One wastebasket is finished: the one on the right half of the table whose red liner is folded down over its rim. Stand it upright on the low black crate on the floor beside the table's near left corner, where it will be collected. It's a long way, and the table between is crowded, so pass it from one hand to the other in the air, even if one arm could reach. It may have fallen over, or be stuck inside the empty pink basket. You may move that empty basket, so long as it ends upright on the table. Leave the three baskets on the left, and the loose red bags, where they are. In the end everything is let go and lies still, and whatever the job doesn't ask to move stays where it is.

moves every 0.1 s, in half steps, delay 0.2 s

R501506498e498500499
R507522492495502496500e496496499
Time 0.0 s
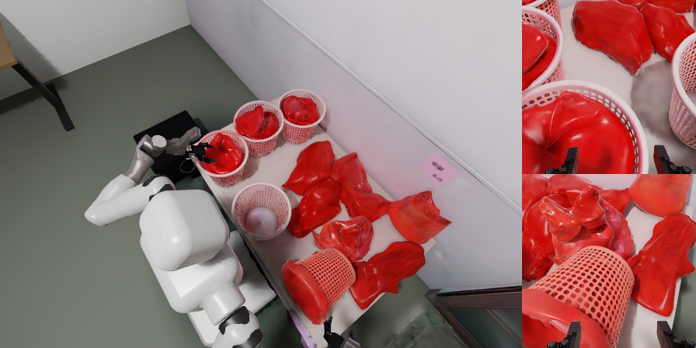C563 R569763235542557570585502447070e462740194 L441763412578560519522503402070e354722325

R510546485492502493500e490494496
R508568478489502491500e484490497
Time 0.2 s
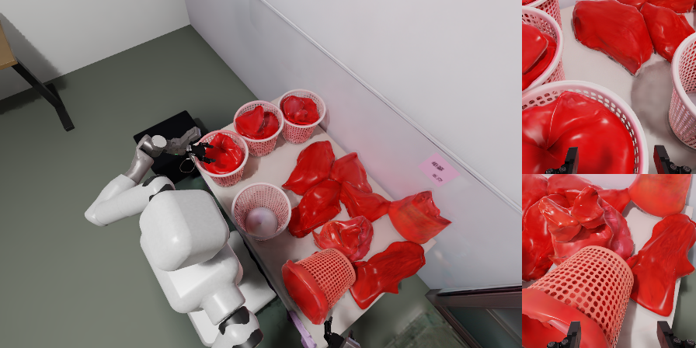C563 R570764234543557570585501447070e462740194 L441763412578560519522503402070e354722325

R507586474489504488500e480488496
R499594473489504488500e477484496
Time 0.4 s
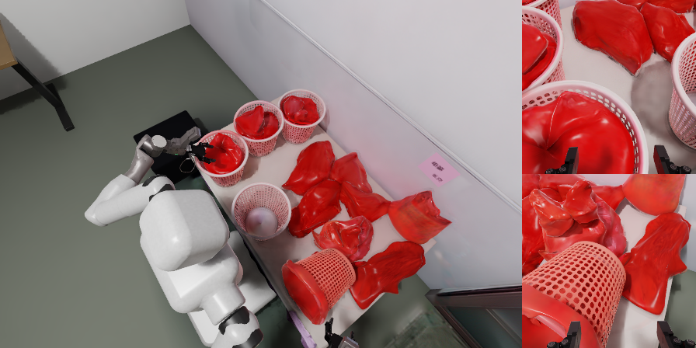C563 R572770232547558567584494446070e460739194 L441763412578560519522503402070e354722325

R490602475491502486500e476482495
R477600480492502485500e476480495
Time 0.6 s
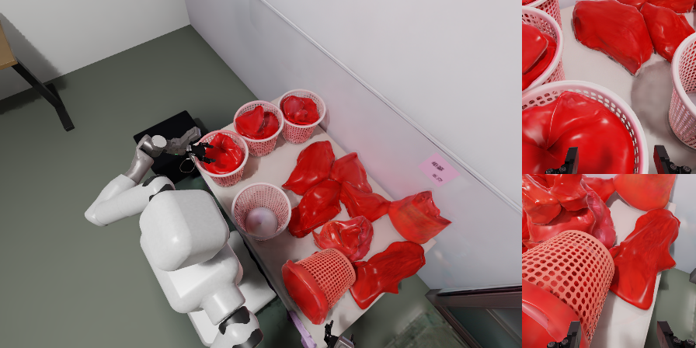C563 R573779229552557564583487445070e458738193 L441763412578560519522503402070e354722325

R463598484493502486500e473480495
R451588489496500486500e473478495
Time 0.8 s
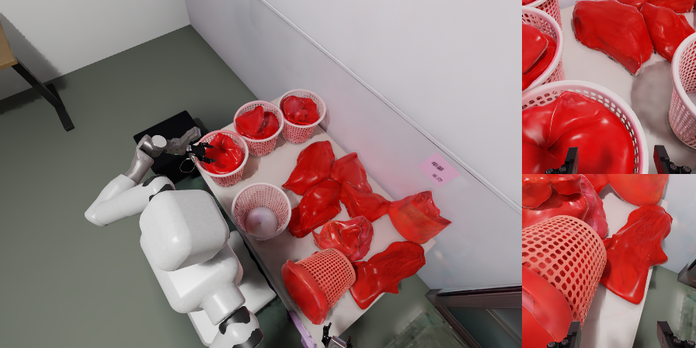C563 R573786228555556562581480445070e457736193 L441763412578560519522503402070e354722325

R443576493499500486500e474478496
R437564496502500489500e476480497
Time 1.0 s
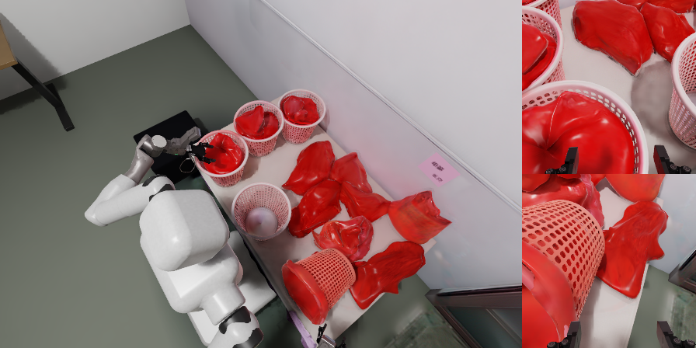C563 R570794226559553561580474445070e454734193 L441763412578560519522503402070e354722325

R436552497504500490500e479482497
R440538499504500493500e481484497
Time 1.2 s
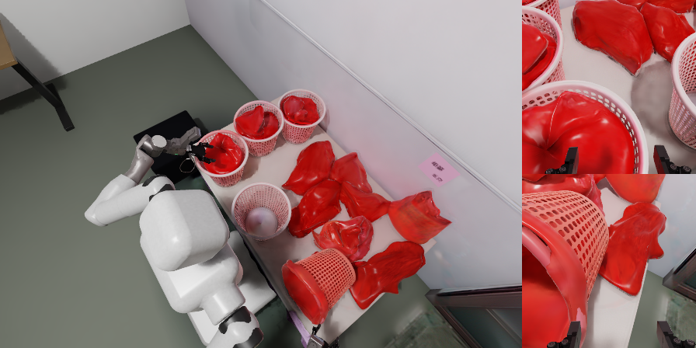C563 R563802226563548561577468445070e451732192 L441763412578560519522503402070e354722325

R452528501504500495500e486486498
R469516499e491492498
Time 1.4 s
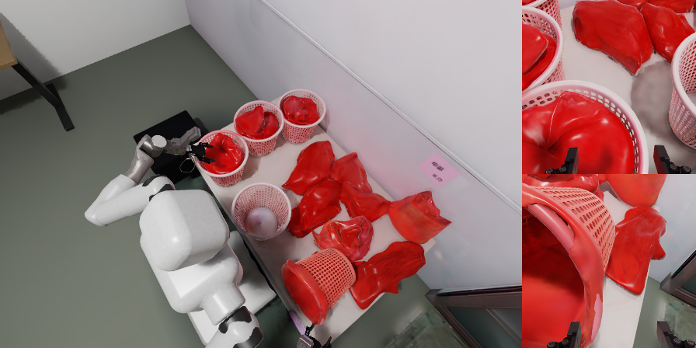C563 R558806226565544562576466445070e450731192 L441763412578560519522503402070e354722325

R484510500e496496499
R496504499
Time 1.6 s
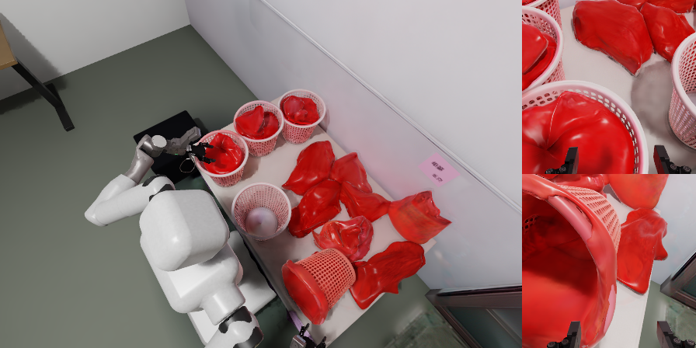C563 R555807226565543562576465445070e449730192 L441763412578560519522503402070e354722325

hold
hold
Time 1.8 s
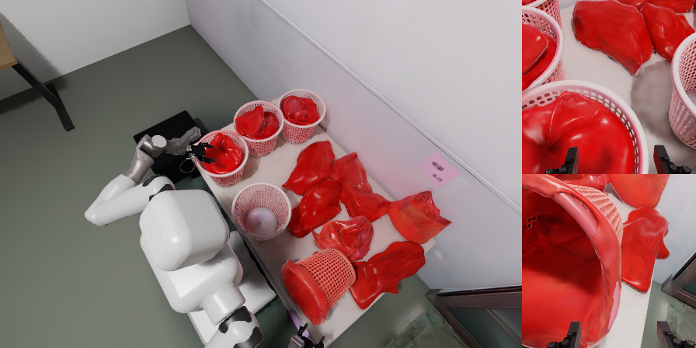C563 R554808226565543562576466444070e449730192 L441763412578560519522503402070e354722325

hold
R506506508
R514510515
R520512520
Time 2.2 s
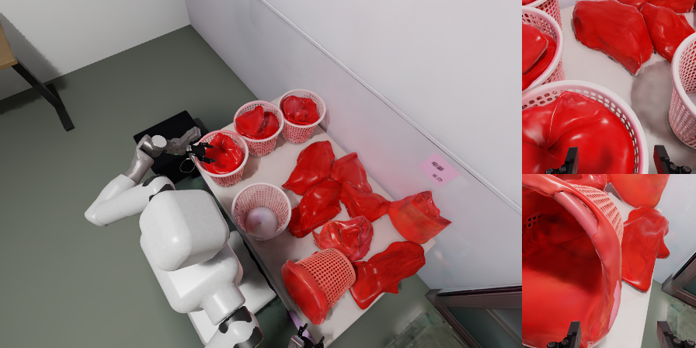C563 R554808226565543562576466444070e449730192 L441763412578560519522503402070e354722325

R521512521
R521512521
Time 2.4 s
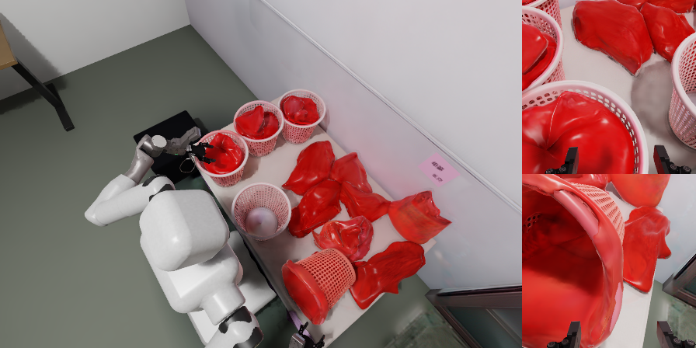C563 R556809227565543562576466445070e450731192 L441763412578560519522503402070e354722325

R520510520
R521512518
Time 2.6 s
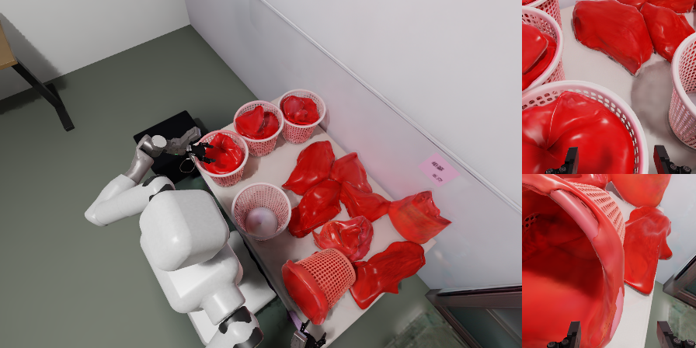C563 R557810229565543562576466445070e451733193 L441763412578560519522503402070e354722325

R521512518
R520512520
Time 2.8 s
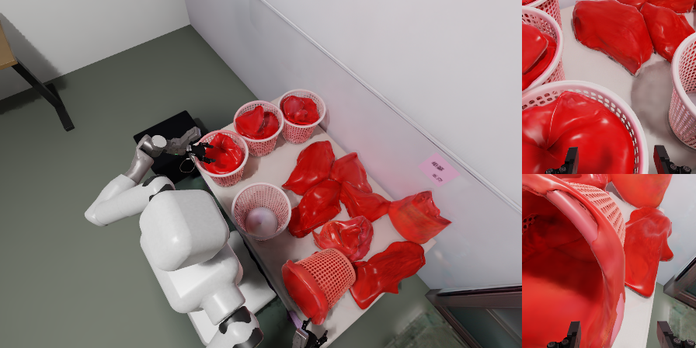C563 R559812231565543562576466445070e453734193 L441763412578560519522503402070e354722325

R518510519
R518510519
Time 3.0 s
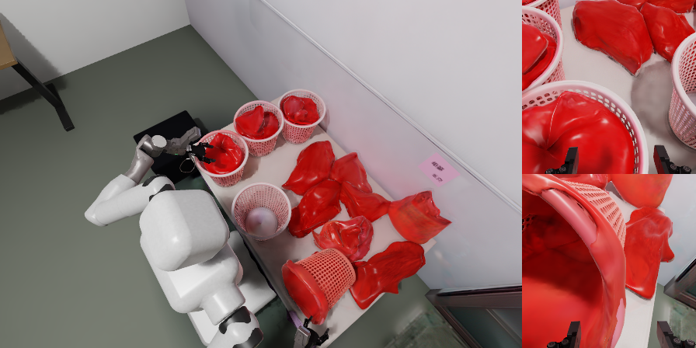C563 R562813233565543562576466445070e455736194 L441763412578560519522503402070e354722325

R518510516
R515508513
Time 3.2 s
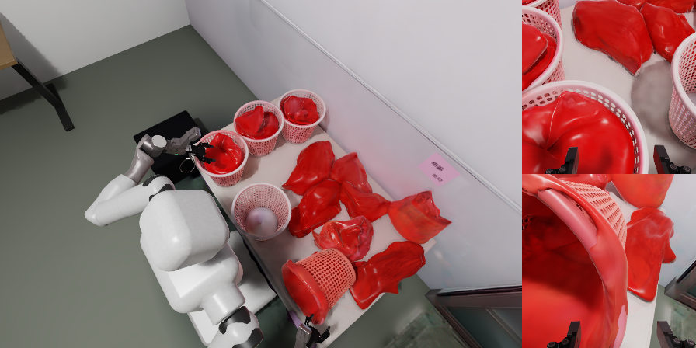C563 R563814235565543562576466445070e456738195 L441763412578560519522503402070e354722325

R512506510
R512506510
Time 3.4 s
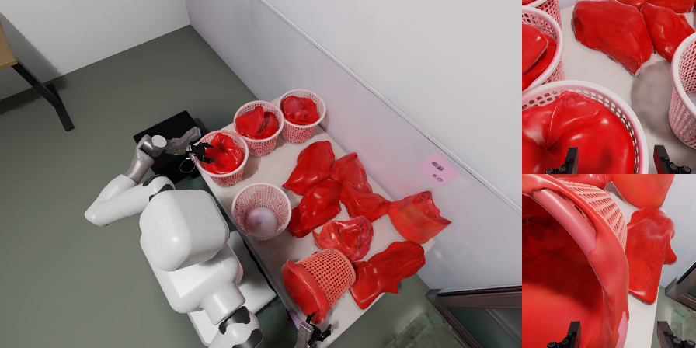C563 R564815236565543562576466445070e457739196 L441763412578560519522503402070e354722325

R512506510
R511506509
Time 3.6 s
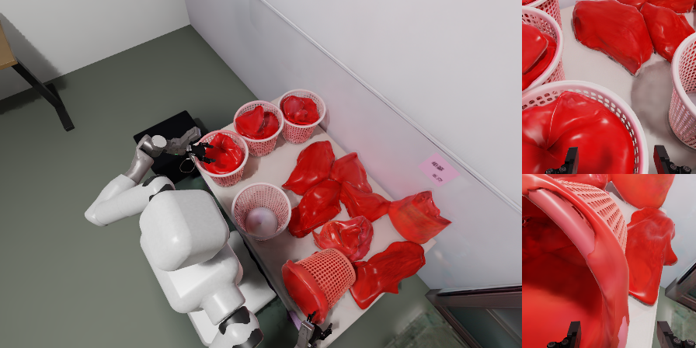C563 R566816237565543562576466445070e458739196 L441763412578560519522503402070e354722325

R508506509
R509506508
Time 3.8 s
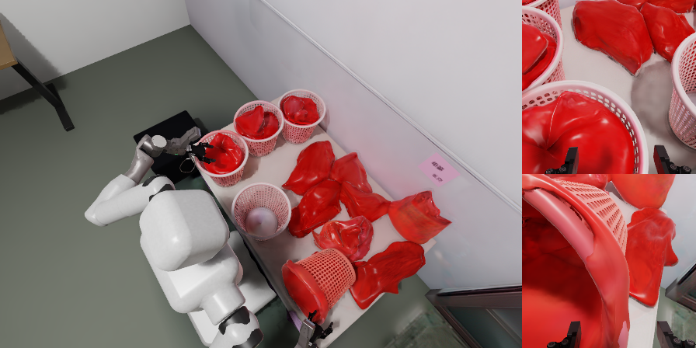C563 R567816238565543562576466445070e459740197 L441763412578560519522503402070e354722325

R509504508
R508504507
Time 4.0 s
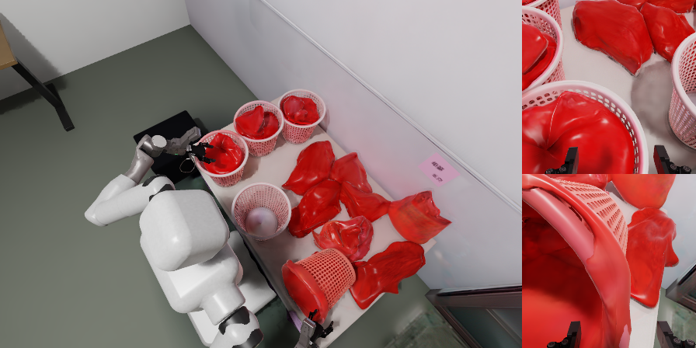C563 R567817239565543562576466445070e459741197 L441763412578560519522503402070e354722325

R506504505
R506504505500502500500
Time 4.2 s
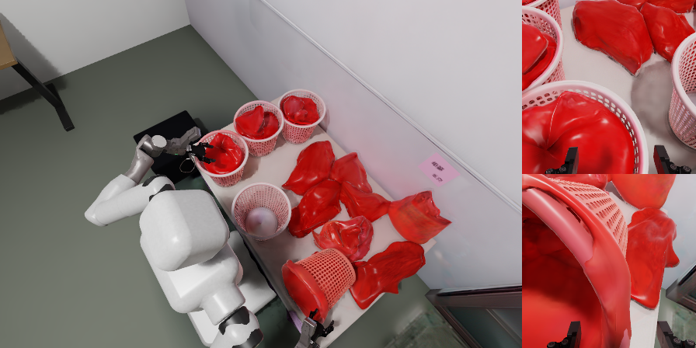C563 R568817240565543562576466444070e460741197 L441763412578560519522503402070e354722325

R508504507
R506504508
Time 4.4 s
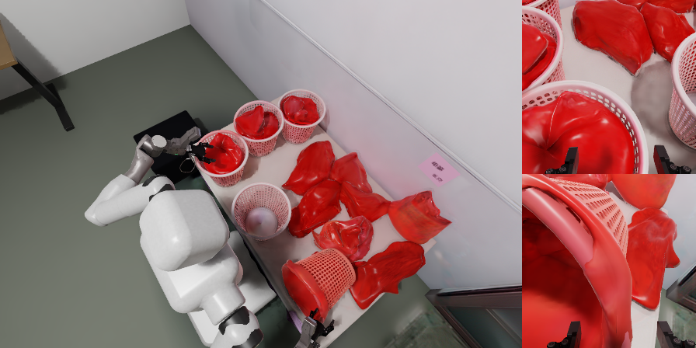C563 R569817240565543562576466444070e461742198 L441763412578560519522503402070e354722325

R505504507
R505504507
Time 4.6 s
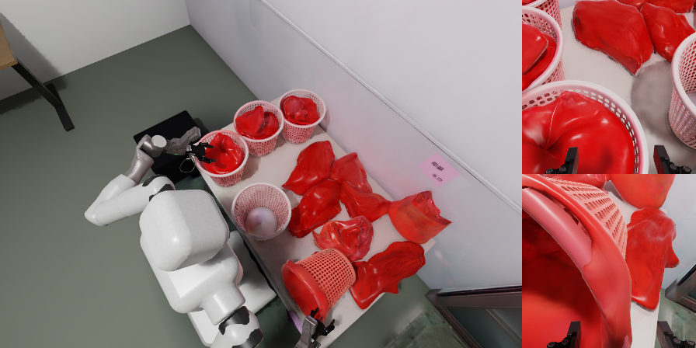C563 R569818241566543562575466444070e461742198 L441763412578560519522503402070e354722325

R506504505
R506504505
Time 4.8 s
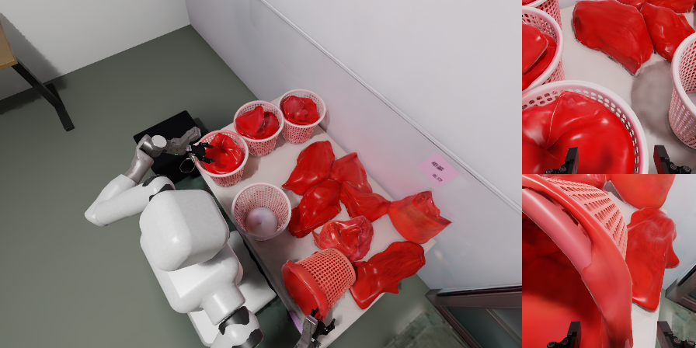C563 R570818241566543562575466444070e461743198 L441763412578560519522503402070e354722325

R506504505
R505502504500500500460
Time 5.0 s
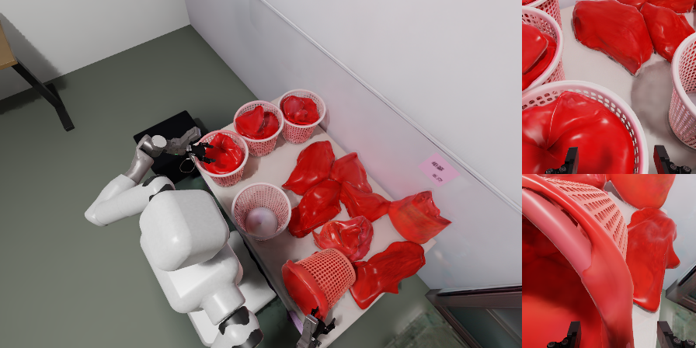C563 R570818242566543562575466444070e462743199 L441763412578560519522503402070e354722325

R503502503500500500460
R502502501500500500460
